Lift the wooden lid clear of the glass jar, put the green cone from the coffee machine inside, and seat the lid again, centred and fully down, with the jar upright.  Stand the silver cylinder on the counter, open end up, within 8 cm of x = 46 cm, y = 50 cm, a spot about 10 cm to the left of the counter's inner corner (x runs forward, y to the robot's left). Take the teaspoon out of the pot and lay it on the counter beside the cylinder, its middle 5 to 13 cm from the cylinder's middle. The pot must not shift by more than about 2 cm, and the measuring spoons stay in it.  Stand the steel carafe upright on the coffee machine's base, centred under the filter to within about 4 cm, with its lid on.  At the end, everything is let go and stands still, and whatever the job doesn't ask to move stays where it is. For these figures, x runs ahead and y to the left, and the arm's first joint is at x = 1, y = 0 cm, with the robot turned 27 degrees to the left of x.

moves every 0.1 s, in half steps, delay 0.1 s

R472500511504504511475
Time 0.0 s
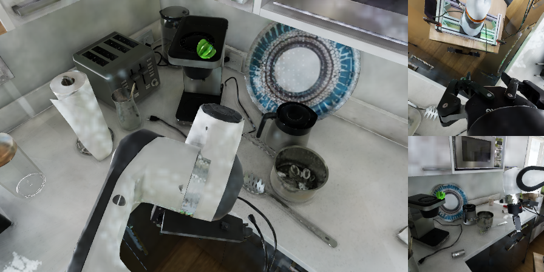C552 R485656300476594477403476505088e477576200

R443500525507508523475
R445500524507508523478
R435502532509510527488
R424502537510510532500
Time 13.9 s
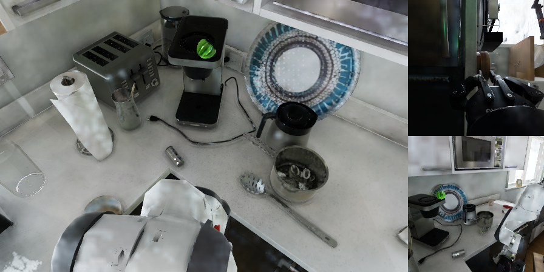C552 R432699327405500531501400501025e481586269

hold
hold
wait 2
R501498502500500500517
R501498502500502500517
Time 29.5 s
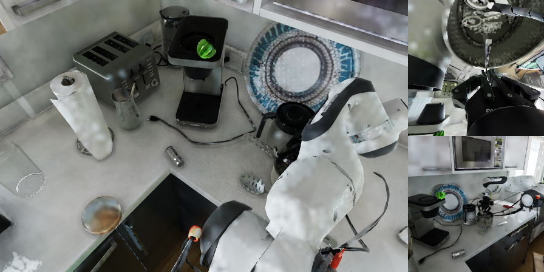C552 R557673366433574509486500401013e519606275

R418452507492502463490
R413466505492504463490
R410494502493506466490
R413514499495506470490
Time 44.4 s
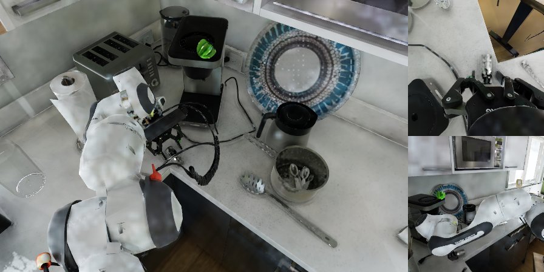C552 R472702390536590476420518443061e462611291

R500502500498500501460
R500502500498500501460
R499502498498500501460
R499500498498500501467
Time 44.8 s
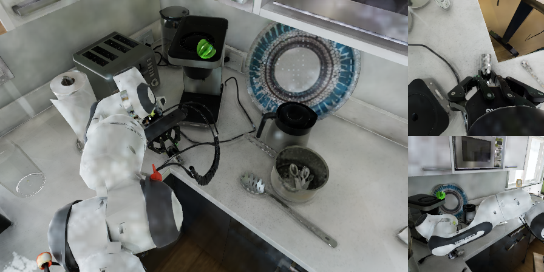C552 R472702390536590476419518443033e462611292

R493468498506496511467
R489438497512492519467
R482426497521488531490
R476426491528484541490
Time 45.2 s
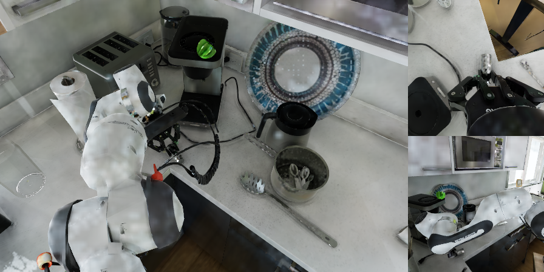C552 R471699392534592479420517443033e463609290

R474440479530482547490
R473456469531482549490
R471466461531480549490
R470472459532480548490
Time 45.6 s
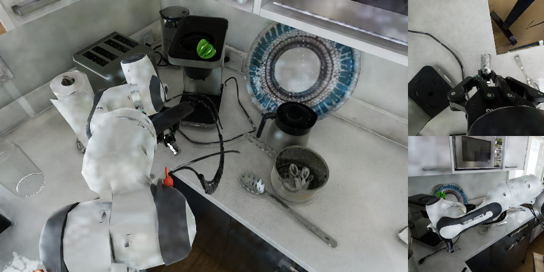C552 R468690395515599495422509438033e469598282

R471472457532482548490
R474470458534482548490
R476472459534482546490
R479474461535484543490
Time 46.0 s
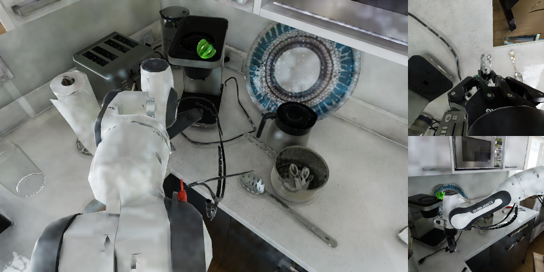C552 R463687395487598512428499431033e475589272

R480480462537484543490
R482486464537484543490
R485492465536486541490
R490498468536486539490
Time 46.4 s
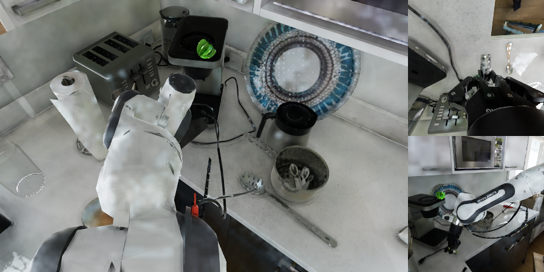C552 R458685394465591524434494425033e478585267

R491502471537488536490
R493504473537488536490
R494506475537490536490
R496506474534490535490
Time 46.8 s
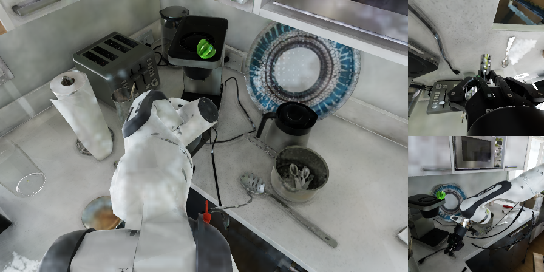C552 R454685393441572535443493418033e482584265

R491508473533488538490
R491510478533488538490
R494522481531490536490
R496530482527492531490
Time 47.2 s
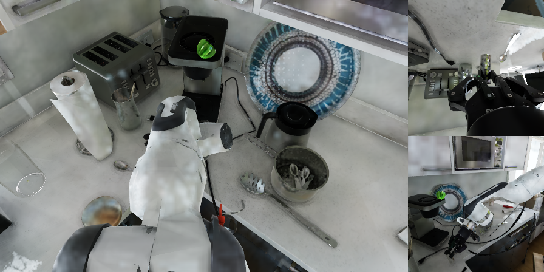C552 R450685391424552540451496413033e485585267

R499532484520494523490
R502532487513498513490
R503528491508502504490
R504522492504504501490
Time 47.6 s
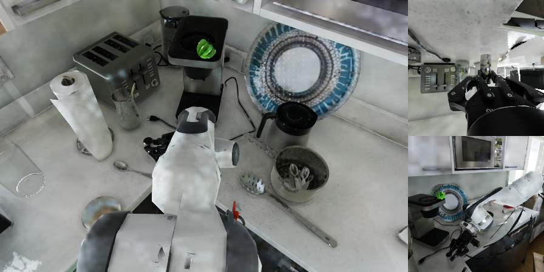C552 R450689390418541540455498411033e489588271

R504520494
R508524493
R511524494
R511522494
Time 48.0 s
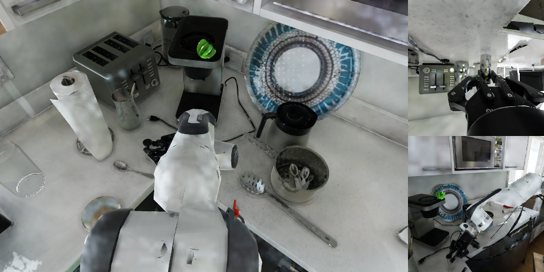C552 R449691390418540540456498410033e489589272

R511516494502506499490
R513512496502506499490
R513510496502506499490
R513510496
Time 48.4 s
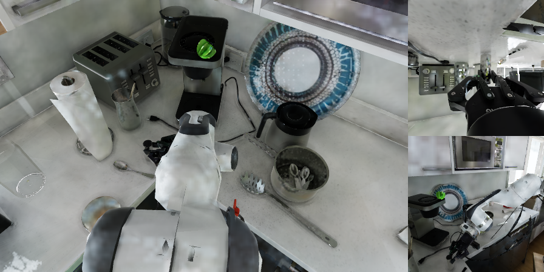C552 R449691390418540540455498411033e489589272

R511510494
R508510491
R505508490
R504506492
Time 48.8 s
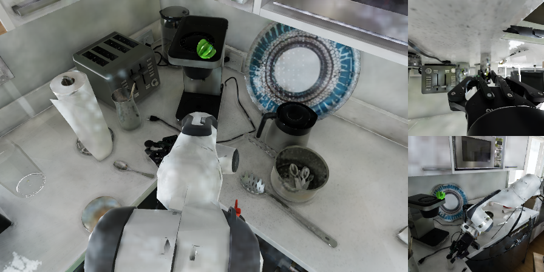C552 R450692390418539542454498411033e490590273

R503502495
R503502495
R503502495
R503502495
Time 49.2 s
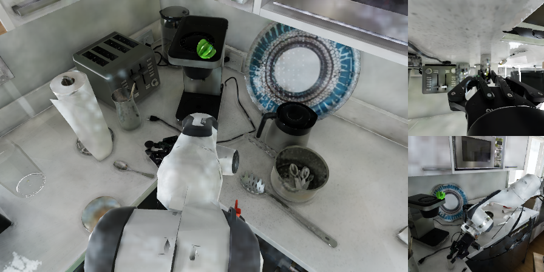C552 R450692390418539542453499411033e490590272

R501502496
R499502496
R499502496
hold
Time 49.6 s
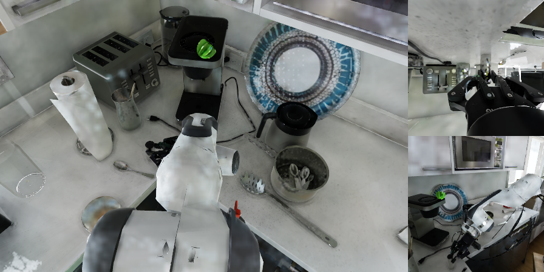C552 R450693390419540543453499412033e489589272

hold
hold
hold
hold
